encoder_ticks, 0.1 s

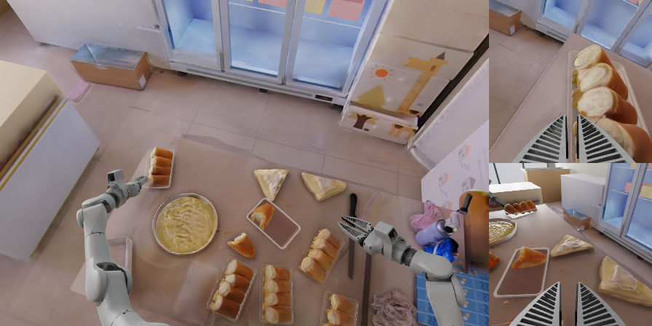R joints -94 -53 42 -115 40 -23 53, 447 -331 191, 62 61 -50, 70 -71 0, 19. L joints 13 47 18 -41 -44 39 -32, 698 509 38, 71 -20 -67, 3 -95 32, 12. Camera 72 35 1294, 49 1 -87, 1 -100 0
978,1446,2530,744,2501,1786,2646,19,2201,2585,2250,1576,1548,2492,1685,12

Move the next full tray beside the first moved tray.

978,1446,2530,744,2501,1786,2646,20,2202,2616,2233,1530,1538,2541,1688,14
